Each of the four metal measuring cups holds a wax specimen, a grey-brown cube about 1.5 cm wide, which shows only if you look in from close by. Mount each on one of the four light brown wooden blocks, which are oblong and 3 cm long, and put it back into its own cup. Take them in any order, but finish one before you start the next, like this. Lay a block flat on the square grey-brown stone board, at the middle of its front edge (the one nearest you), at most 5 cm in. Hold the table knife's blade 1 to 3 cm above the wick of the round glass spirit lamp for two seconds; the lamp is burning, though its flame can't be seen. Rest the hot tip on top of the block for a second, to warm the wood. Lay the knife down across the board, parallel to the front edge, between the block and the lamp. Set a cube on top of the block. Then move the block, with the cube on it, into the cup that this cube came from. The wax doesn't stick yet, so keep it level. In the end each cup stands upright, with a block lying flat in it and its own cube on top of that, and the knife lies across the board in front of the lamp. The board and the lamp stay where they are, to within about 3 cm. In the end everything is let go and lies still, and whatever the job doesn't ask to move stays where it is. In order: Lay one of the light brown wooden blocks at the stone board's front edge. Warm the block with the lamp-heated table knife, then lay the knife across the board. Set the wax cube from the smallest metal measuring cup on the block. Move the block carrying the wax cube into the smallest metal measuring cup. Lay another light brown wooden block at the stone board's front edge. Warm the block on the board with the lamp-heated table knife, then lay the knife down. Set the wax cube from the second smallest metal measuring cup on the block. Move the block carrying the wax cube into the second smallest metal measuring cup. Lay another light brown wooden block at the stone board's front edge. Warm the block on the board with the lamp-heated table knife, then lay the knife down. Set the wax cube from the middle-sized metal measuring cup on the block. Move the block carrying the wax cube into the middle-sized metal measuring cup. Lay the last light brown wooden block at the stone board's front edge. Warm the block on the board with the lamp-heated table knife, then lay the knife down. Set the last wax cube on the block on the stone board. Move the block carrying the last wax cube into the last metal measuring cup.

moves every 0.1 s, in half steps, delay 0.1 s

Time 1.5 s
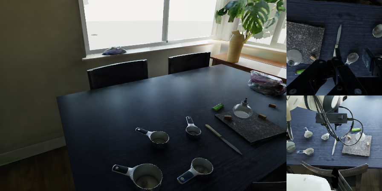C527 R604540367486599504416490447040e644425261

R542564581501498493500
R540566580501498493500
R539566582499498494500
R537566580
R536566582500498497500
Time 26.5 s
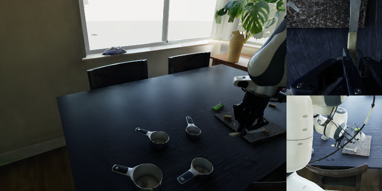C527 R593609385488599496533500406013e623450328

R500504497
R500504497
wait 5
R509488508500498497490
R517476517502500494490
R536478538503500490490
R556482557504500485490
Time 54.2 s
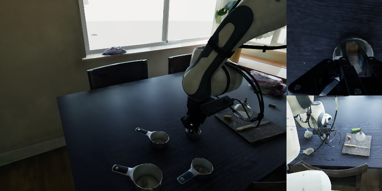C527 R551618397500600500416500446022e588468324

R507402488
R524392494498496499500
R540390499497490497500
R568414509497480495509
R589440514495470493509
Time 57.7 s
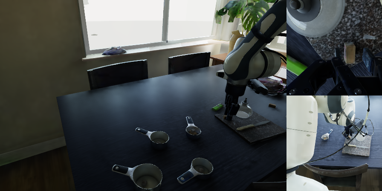C527 R597615421500600500478500402041e615468339

R502504504
hold
hold
hold
hold
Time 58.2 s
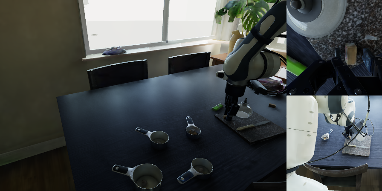C527 R597616421500600500478500402041e615469339

hold
hold
hold
hold
R498500499500500500460
R498500499500500500460
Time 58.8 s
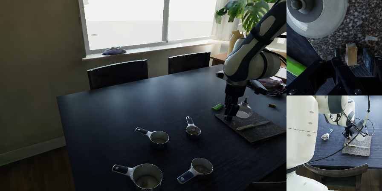C527 R597616421500600500478500402038e615469339

R501500498500500500463
R501500498500500500472
R501500498500500500482
R501500498500500500486
R501484498500504500486
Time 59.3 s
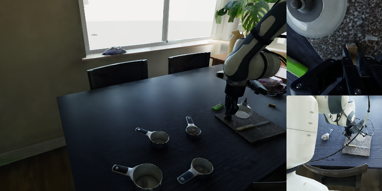C527 R597616421500600500478500402015e615469339

R503468497500506500486
R512448489500520500490
R521430478498534499490
R537434458498544499490
R551442438496548499490
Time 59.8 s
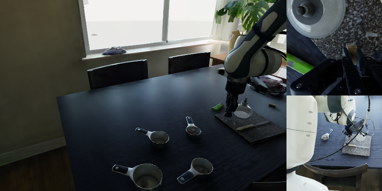C527 R598611422500600502466502406015e616466338

R560458425494552501490
R561470421497552500490
R560478422499554502490
R558480424500554500490
R557480425500554500490
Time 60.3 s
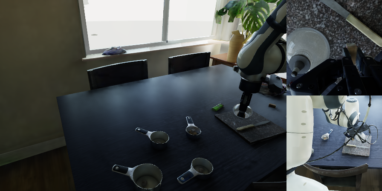C527 R610608412500600500438500422015e618458334

R557478425500552500490
R556478427500552500490
R556480427500552500490
R539480444500538500490
R531492450502536501490
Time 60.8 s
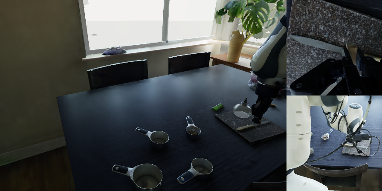C527 R620609402501600499417500444015e620454331

R525500458502534501490
R525506461502534501490
R520502470500526500490
R516506477500520500490
R510510485501516498490
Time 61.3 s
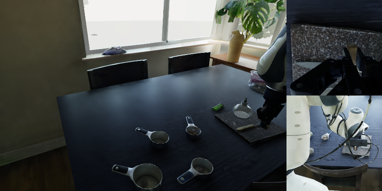C527 R624611397500600499409500459015e620454330

R509514486503514500490
R509518489501514498490
R506516489500512500490
R504510493500508500490
R501504496502506501490
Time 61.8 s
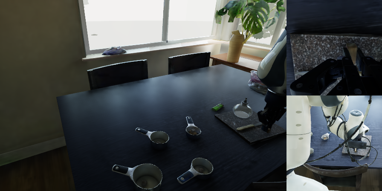C527 R625614396501600499407500464015e620455331

hold
hold
R500502497
R500506497
R498510496
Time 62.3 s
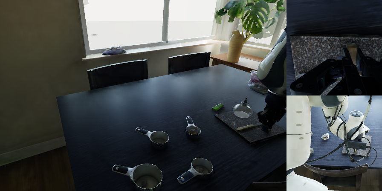C527 R625614396500600500406500466015e620455332

R500510497
R498508499500500500518
R500504500500500500518
R499502502502500501518
R499500502502500501510
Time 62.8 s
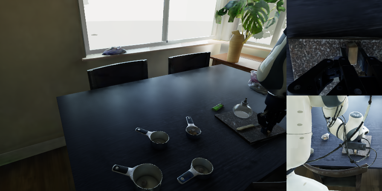C527 R625615395501600499406500466032e620456332

hold
hold
hold
hold
hold
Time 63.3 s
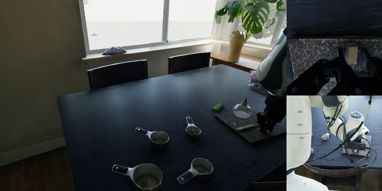C527 R625615396500600500406500466033e620456332

R500484497
R499466492
R498458493500514500500
R495452493498526499500
R494454495497540500500
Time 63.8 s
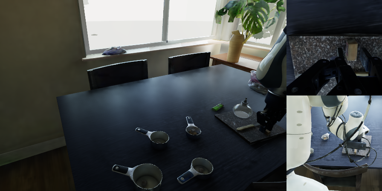C527 R625613397500600502405500470033e619455331

R491458495496548499500
R488464493494554501500
R487468494494556501500
R484472494494558501500
R483476499494558501500
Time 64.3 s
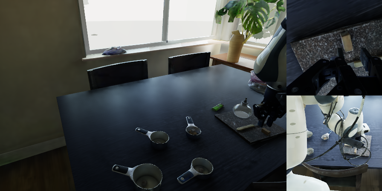C527 R623609398500600502400501496033e615453329

R482478500493558502500
R482482500493558502500
R483484502494558501500
R483488504494558501500
R482492503494558501500
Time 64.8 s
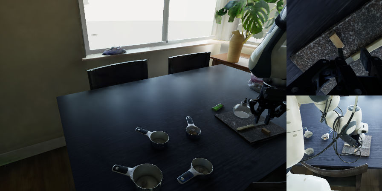C527 R620607400500600502406499533033e611453327

R483496504494558501500
R483498504494558501500
R485500506494558501500
R484500507494558501500
R484500507493558499500
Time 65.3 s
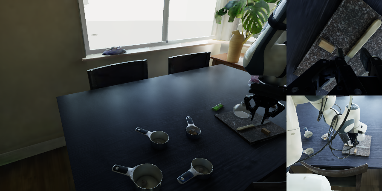C527 R616606402500600503420498561033e607454326

R484502507493558499500
R484502507493558499500
R485506506494558501500
R488510505494558501500
R489518504494552501500
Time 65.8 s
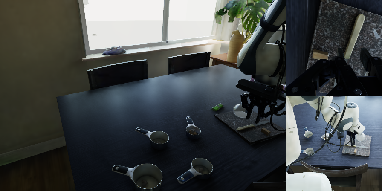C527 R613607404500600502446498584033e602456326

R489524504493546499500
R493528502493532499500
R496530502493520499500
R498528499493512499500
R498524499494508501500
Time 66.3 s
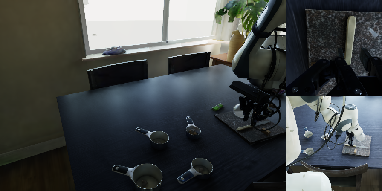C527 R612612405500600502464498593033e599461327

R497522497494506501500
R494514498496506502500
R494508498496506502500
R494502498496506502500
R496500499496506502500
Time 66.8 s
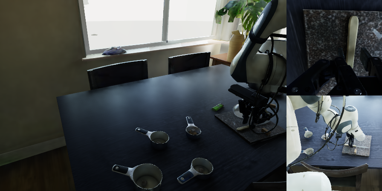C527 R612615405501600501465499594033e598463329

R494500498496506502500
R495504496496506502500
R495508496
R498510496
R498512496
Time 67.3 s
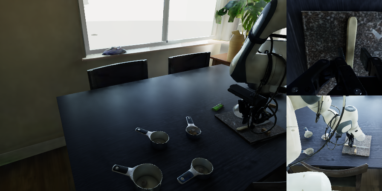C527 R612615405501600501466499594033e598464329

R497508497
R498506499
hold
hold
hold
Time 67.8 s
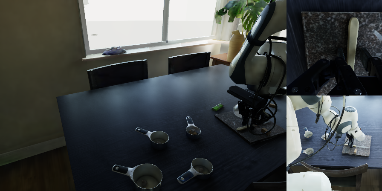C527 R612616405501600501466500594033e598465329

hold
hold
hold
hold
hold
hold
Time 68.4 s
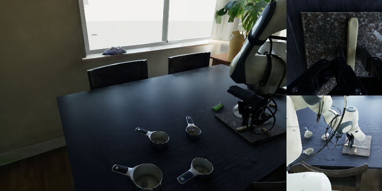C527 R612617405500600500467500595033e598465330

hold
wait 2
R500498500500498500468
R500500500500498500468
R500500500500498500471
R500498500500498500480
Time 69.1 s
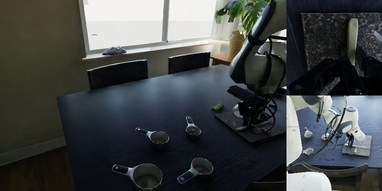C527 R611617404500600500467500594017e598465330

R501498498500498500487
R501498498500498500487
R501478496500498500487
R502458491
R502430491
R505404488
R498390493
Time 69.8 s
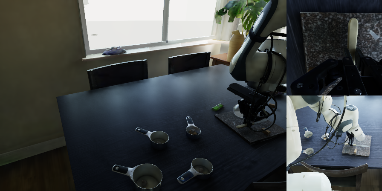C527 R611613406499600500466500594013e599462328

R488384495
R475394502
R462404508
R451428519
R442448530
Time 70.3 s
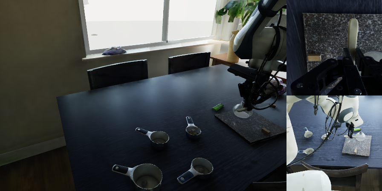C527 R607595409498600500466499594013e600453321

R455470525
R460486529
R467496530499502494490
R469502531499502494490
R470506530501502493490
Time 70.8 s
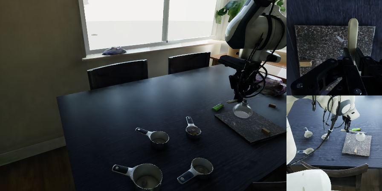C527 R597589415497600500466499594013e599453320

R479508522501500493490
R482508519499500494490
R483508517
R483506517
R482504516
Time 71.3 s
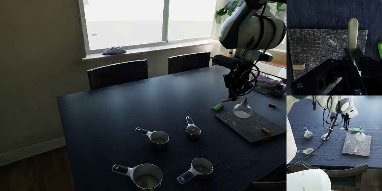C527 R594589418498600500466499594013e597455321

R482506516
R480506515
R484506513
R488506508
R492504506
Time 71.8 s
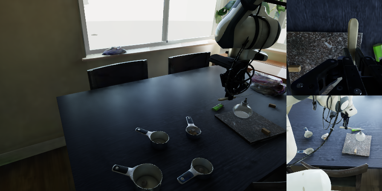C527 R592590420498600500466499594013e596457322

R495504503
R496504502
R496504502
R496504502
R497502500
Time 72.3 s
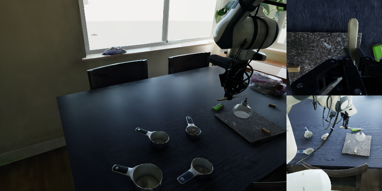C527 R591590420499600500466500594013e595458323

hold
hold
hold
R504498501
R504498501
hold
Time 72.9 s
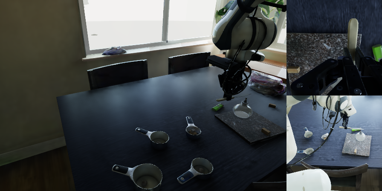C527 R591590420499600500466500594013e595458323

hold
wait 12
R501500483
R501500464
R504500439
R504496420
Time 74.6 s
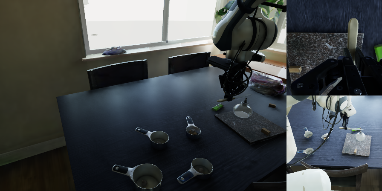C527 R591592417501600498466502594013e595457321

R503488409
R504484402504502508490
R502484398501502511490
R503484396501502514490
R501494399502500517490
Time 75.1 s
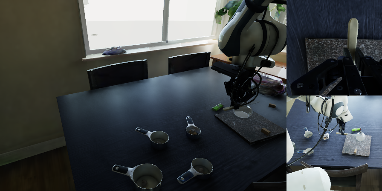C527 R593592404501600496466504594013e595452316

R498506402503500518490
R495524412503500518490
R494536425503500518490
R497528451504500514490
R499530470504500511490
